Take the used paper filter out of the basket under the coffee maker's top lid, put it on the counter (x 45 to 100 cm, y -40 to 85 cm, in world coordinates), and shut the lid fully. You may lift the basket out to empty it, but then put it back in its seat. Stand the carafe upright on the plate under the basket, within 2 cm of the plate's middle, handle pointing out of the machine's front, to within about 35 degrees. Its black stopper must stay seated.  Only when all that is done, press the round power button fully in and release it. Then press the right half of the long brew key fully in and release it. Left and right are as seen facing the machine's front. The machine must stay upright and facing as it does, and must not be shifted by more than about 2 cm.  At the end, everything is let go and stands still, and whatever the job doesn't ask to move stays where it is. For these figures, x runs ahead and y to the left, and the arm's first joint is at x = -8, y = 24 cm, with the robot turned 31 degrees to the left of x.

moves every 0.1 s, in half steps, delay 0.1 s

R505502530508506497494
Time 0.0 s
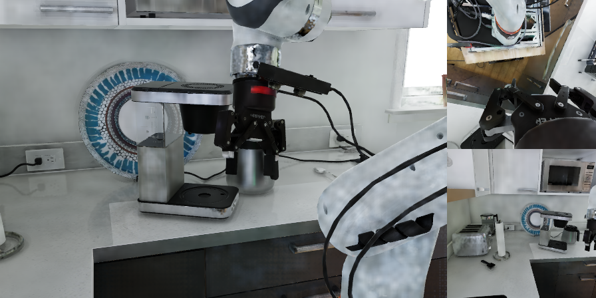C515 R512561423496595469426477437087e593488354

R509504561516512495494
R514504586523518494500
R517504599526522493494
R519502604527522491494
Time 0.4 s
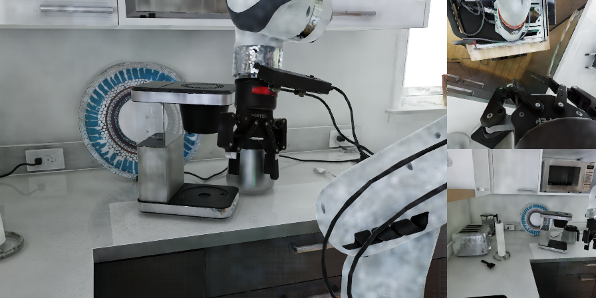C515 R513562431496597477423482439080e592487354

R517500603528522490500
R517500603528522490495
R516500605528524490495
R517498603528522490500
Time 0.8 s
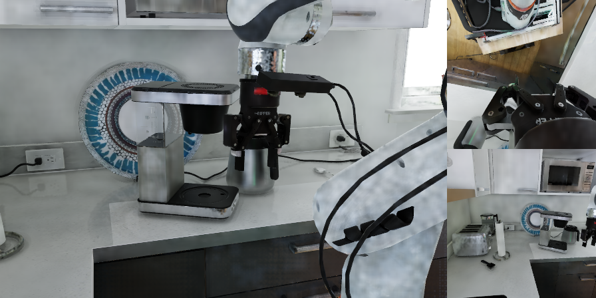C515 R515564445497600491416492446071e587485354

R516498605528522490494
R516498605528522490494
R516500605528522490500
R519500604527522491500
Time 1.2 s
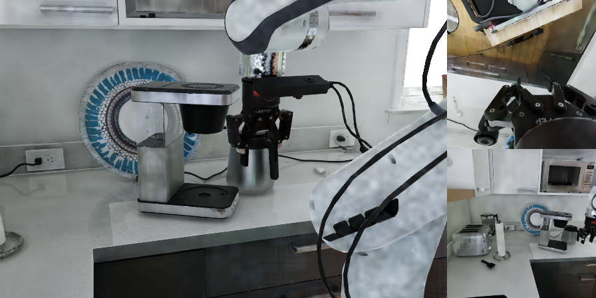C515 R518564460500600505411502454063e582482355

R522502606527520496500
R524502602526518498500
R529504602527516500500
R531506601528514503500
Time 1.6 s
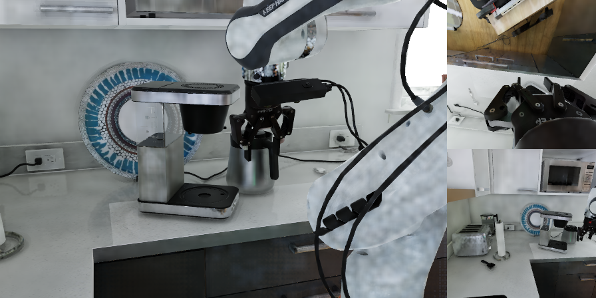C515 R521565474502598518407509463063e576479358

R533510598527512505500
R534514596526510506500
R535514594527510509500
R535514594527508509500
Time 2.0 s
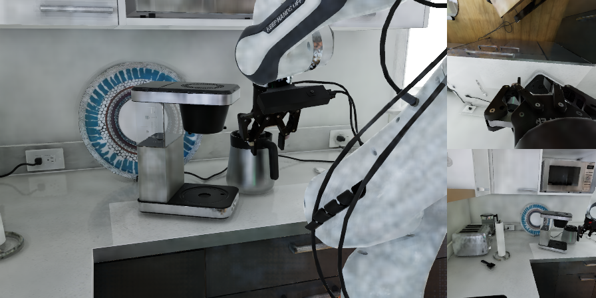C515 R525566489500595532405510469063e572477361

R538516593527508509500
R538516593527508509500
R536516592525510508500
R535516594525510508500
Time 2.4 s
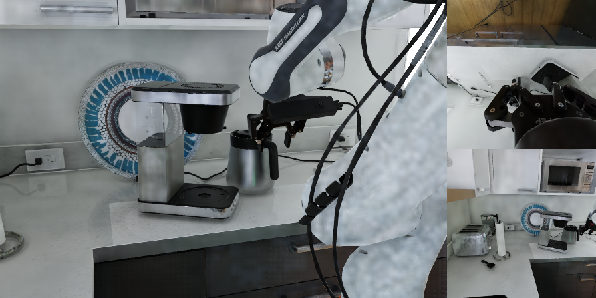C515 R531567503496589545404509474063e569475368

R532516595525508508500
R532516591525508508500
R524512571518506505500
R521508565516506504500
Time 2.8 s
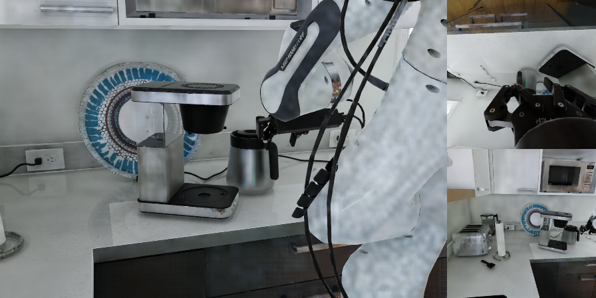C515 R535569515494582556403507479063e564473376

R516502560513506505500
R517500556513506505500
R515500550512504504500
R514502543510504503500
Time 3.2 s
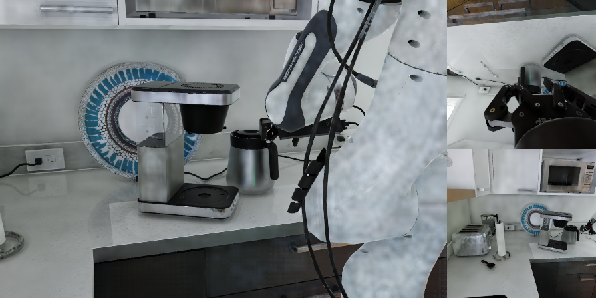C515 R538571522493578562402506481063e562472384

R512500538508504502500
R511500535508504502500
R509498531508502502500
R507498530508502502500
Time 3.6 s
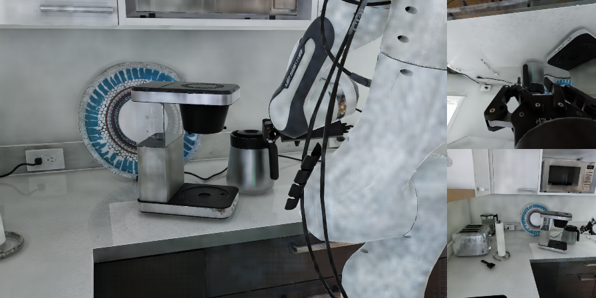C515 R540571526493576565402506483063e560472388

R505500530506502501500
R503498524
R502498519
R500496513
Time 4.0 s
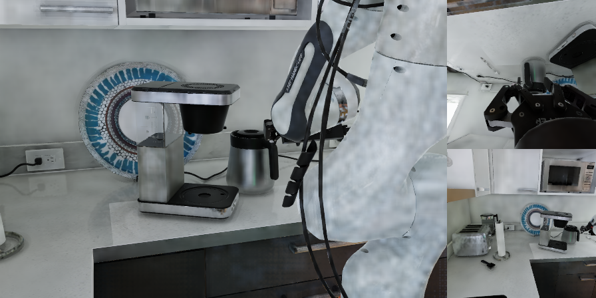C515 R541572529493574567402505483063e559472391

R501496512
R499494511
R499494511
R500496509
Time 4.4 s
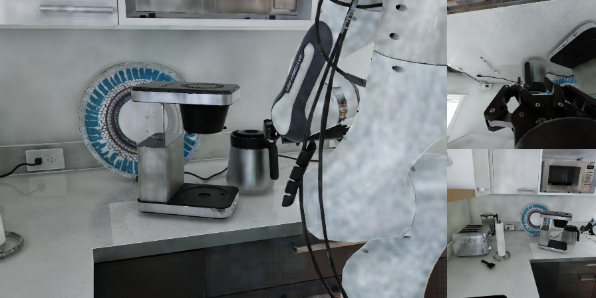C515 R540572529493574567402505484063e559472392

R501498507
hold
hold
hold
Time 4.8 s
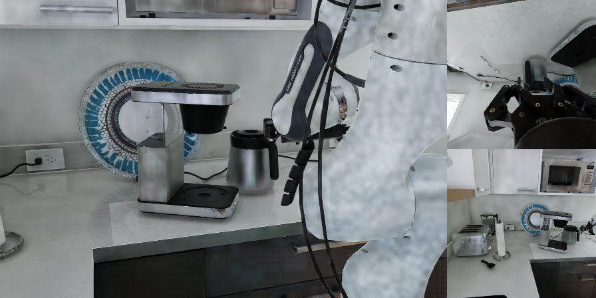C515 R541571530493574567401506484063e559472392

hold
hold
R497520519500500500490
R494542542500500500490
R493544544500500500493
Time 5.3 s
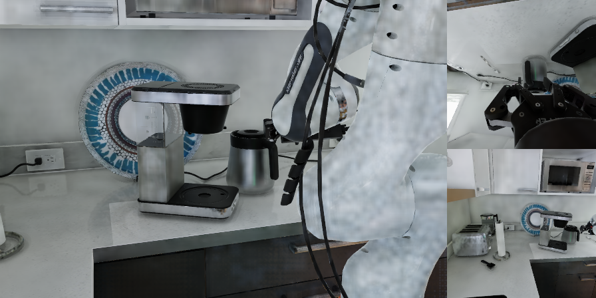C515 R540572531493573568401506484057e558472394

R492556554500500500494
R492554559500502500493
R493550557500502500493
R495534545
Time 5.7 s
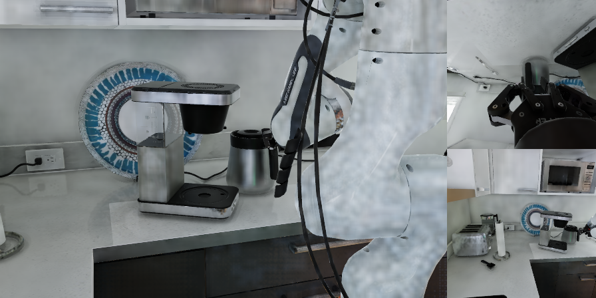C515 R540579538493574567401505484046e555474404

R493530539501500498493
R491524531502500496493
R494522529
R496520525
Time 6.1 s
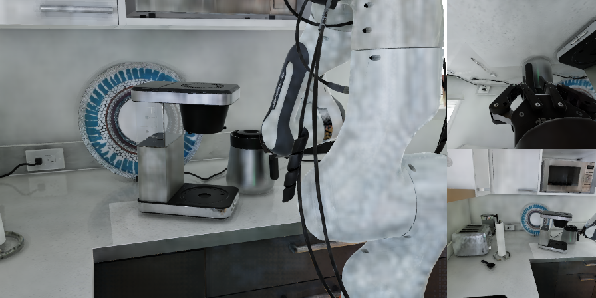C515 R538584543493574567401504485039e553476412

R500516522
R503514520
R503512520
R504512518
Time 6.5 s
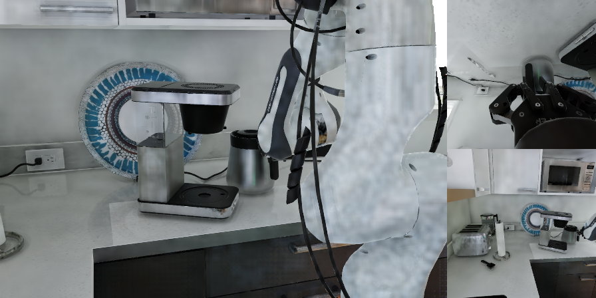C515 R538587546493574567401504485039e551478416

R503512515
R503508511
R503504508
R502500505
